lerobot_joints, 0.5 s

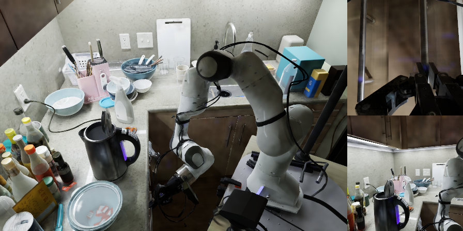R joints -19 50 26 -140 124 124 -96, 391 281 70, 41 84 -35, 33 22 92, 13. Camera 51 690 984, 39 -68 -62, -87 -49 0
{"j1.pos": -18.9, "j2.pos": 49.7, "j3.pos": 26.4, "j4.pos": -140.4, "j5.pos": 123.9, "j6.pos": 123.5, "j7.pos": -95.6, "grip.pos": 14}

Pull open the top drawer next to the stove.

{"j1.pos": -18.0, "j2.pos": 36.4, "j3.pos": 29.6, "j4.pos": -150.0, "j5.pos": 127.2, "j6.pos": 142.7, "j7.pos": -79.8, "grip.pos": 0}
